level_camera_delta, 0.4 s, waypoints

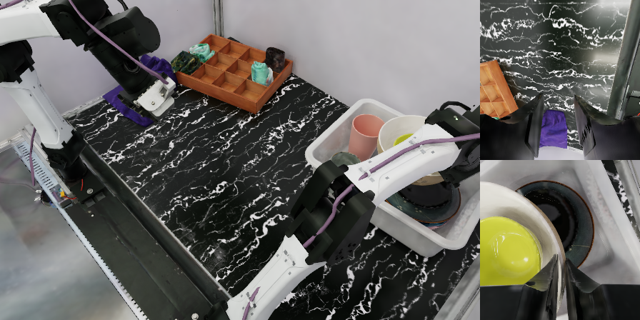R 444 624 496, 54 75 38, 37 20 -91, 6. L -167 536 592, 48 87 -7, -68 31 -67, 33. Camera 823, 0 76 65, 100 0 0

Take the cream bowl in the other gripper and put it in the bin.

R533494503511512492494 L483516497497498512499
